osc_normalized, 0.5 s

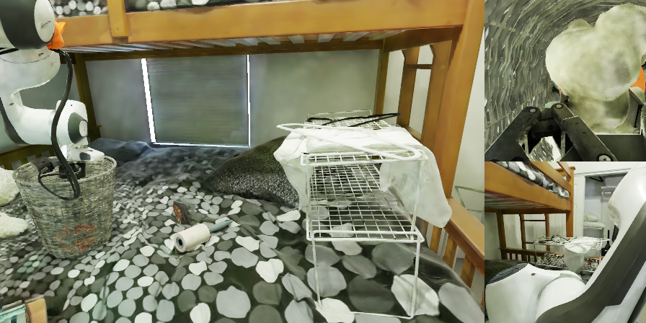R 203 529 140, -18 -13 -98, -15 98 -10, 57. Camera 193 -470 560, 52 80 -30, 83 -55 -4

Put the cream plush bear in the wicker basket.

[0.000, 0.000, -0.008, 0.000, 0.000, 0.000, 0.63]
